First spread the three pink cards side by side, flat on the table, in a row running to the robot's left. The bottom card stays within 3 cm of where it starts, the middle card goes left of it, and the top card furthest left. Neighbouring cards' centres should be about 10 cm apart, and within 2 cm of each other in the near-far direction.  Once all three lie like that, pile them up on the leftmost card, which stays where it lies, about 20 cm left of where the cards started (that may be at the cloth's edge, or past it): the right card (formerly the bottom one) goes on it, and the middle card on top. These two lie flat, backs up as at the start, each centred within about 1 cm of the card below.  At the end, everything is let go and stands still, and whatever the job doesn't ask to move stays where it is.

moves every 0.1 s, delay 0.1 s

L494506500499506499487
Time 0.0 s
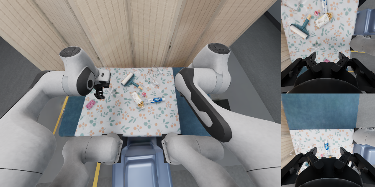C567 R565643318499600500496500400085e564558199 L440645315500600497501497400085e438559199

L489512499497511498487
L482520500496515497490
L481522501496518498500
L480521501496519498500
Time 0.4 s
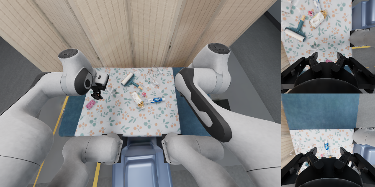C567 R565643318499600500496500400085e564558199 L435650315502600493484493402072e437557202

L480520500495519497500
L479520500495519497500
L479520501495519497500
L480520501496519497500
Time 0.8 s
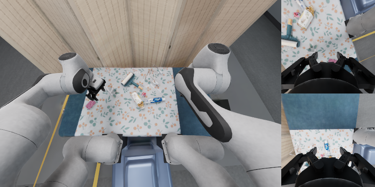C567 R565643318499600500496500400085e564558199 L426659314503599485456488411072e434554211

L479519501496519497500
L478519500495519498500
L479519500495519498500
L479520501495519497500
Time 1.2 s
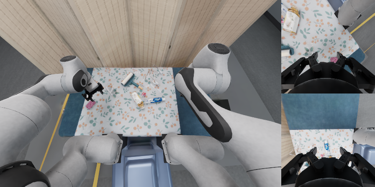C567 R565643318499600500496500400085e564558199 L418667313502597478433485428072e432552220

L478520501496519497500
L477520501495519497500
L479520501495519497500
L479520501495518498500
